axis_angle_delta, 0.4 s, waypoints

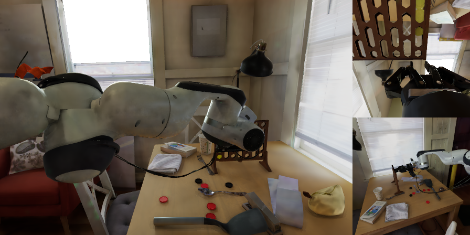R 918 -92 261, 70 72 -5, -72 70 0, 45. Camera 187 -515 458, 70 68 -22, 69 -72 -3

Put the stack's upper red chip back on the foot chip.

position: -7.9 -4.7 0.5; rotation: -0.71 0.71 -0.05 10.9; gripper: 4.4
